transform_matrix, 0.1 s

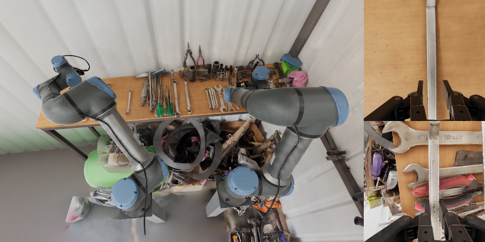R 534 -458 62, 22 -9 -97, 97 -3 22, 15. L 680 596 51, 0 -1 -100, -2 -100 1, 30. Camera -177 7 1050, 51 -3 -86, -10 -99 -2
right matrix: 0.049 0.975 0.219 0.534 0.996 -0.030 -0.087 -0.458 -0.079 0.222 -0.972 0.062; gripper: 0.015
left matrix: 1.000 -0.019 -0.001 0.680 -0.019 -1.000 -0.007 0.596 -0.001 0.007 -1.000 0.051; gripper: 0.030

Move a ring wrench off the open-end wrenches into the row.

right matrix: 0.128 0.969 0.209 0.543 0.990 -0.111 -0.092 -0.430 -0.066 0.219 -0.974 0.104; gripper: 0.000
left matrix: 1.000 -0.020 -0.002 0.679 -0.020 -1.000 -0.006 0.595 -0.002 0.006 -1.000 0.051
